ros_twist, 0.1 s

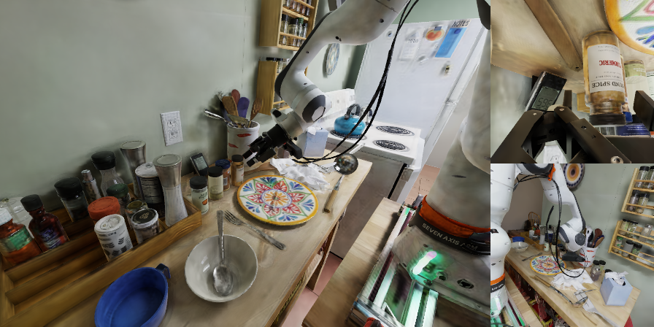R 536 105 93, 40 68 -62, -85 53 3, 65. Camera 88 566 408, 63 -63 -46, -69 -72 4

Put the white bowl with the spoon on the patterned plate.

twist: {linear: {x: -0.124, y: 0.037, z: 0.133}, angular: {x: 0.11, y: 0.55, z: -0.50}}
gripper: {position: 0.064}
